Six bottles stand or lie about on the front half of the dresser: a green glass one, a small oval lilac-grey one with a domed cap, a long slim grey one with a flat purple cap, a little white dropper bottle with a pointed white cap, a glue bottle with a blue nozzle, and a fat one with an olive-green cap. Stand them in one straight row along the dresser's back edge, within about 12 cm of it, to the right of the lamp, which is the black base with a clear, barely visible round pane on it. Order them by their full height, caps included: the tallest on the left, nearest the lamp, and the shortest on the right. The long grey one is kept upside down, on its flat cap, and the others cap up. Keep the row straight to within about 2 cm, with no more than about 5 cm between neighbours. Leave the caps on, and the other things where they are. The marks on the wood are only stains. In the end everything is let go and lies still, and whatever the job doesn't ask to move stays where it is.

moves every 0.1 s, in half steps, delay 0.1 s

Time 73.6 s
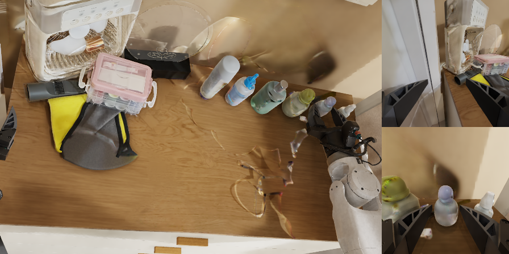C560 R674706367501526597600500499058e668674226 L474691335524529593597503474090e487715215

R498468456502500500500
R495462448506498499500
R490460443510498498500
R493470450506498497513
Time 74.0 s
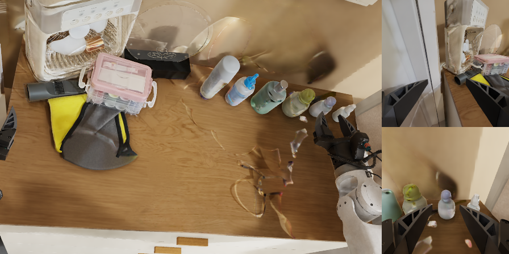C560 R673697357500520598600502499058e672661219 L474691335524529593597503474090e487715215

R497484458499498496513
R503490459493500497525
R504498455489500494519e485354531
R506504462489498494512
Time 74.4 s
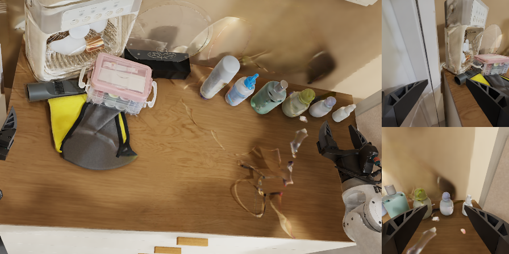C560 R674694348501522598600501499087e674637219 L474691335524529593597503474090e487715215

R505504473491498497500
R502500487
R499500496
hold
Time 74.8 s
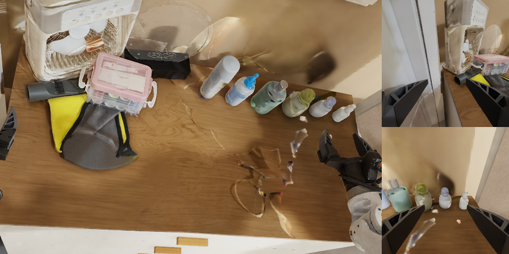C560 R674695345500526597600500500089e673628220 L474691335524529593597503474090e487715215

hold
hold
hold
hold
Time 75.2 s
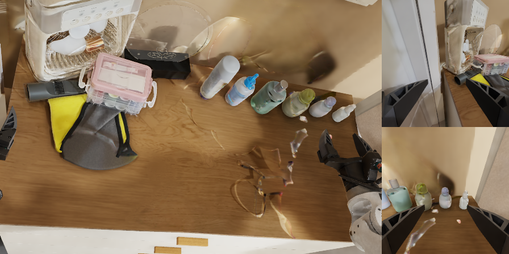C560 R674695345500526597600500500089e673628220 L474691335524529593597503474090e487715215

hold
hold
hold
hold
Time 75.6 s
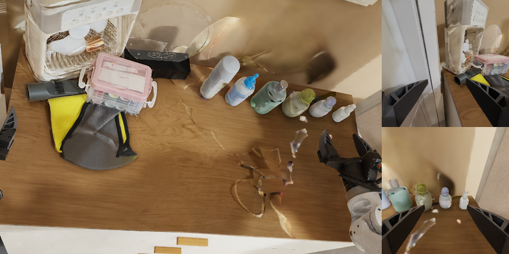C560 R674695345500526597600500500089e673628220 L474691335524529593597503474090e487715215

hold
hold
hold
hold
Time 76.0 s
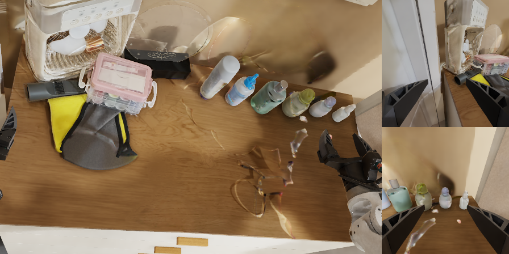C560 R674695345500526597600500500089e673628220 L474691335524529593597503474090e487715215

done
